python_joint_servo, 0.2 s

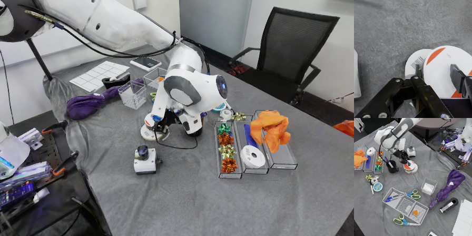R joints -24 53 -10 -80 27 88 -4, 501 -193 79, -36 64 -68, 71 66 24, 45. Camera 269 -715 621, 40 62 -68, 81 -58 -5
arm.servo_j([-0.420, 0.920, -0.169, -1.403, 0.476, 1.540, -0.067])
arm.gripper.move(0.045)

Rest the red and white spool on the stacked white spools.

arm.servo_j([-0.417, 0.931, -0.166, -1.402, 0.468, 1.558, -0.095])
arm.gripper.move(0.004)
